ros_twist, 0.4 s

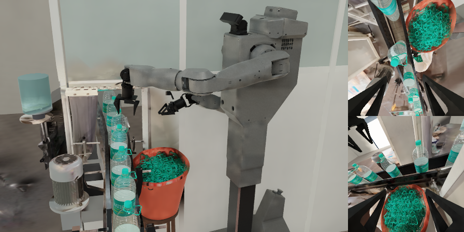R 449 -240 339, 94 0 -35, -11 -95 -30, 89. L 692 -86 422, 6 -5 -100, -91 40 -8, 79. Camera 1042 1644 1040, -32 -88 -34, -94 34 0

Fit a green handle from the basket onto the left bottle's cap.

finished: true
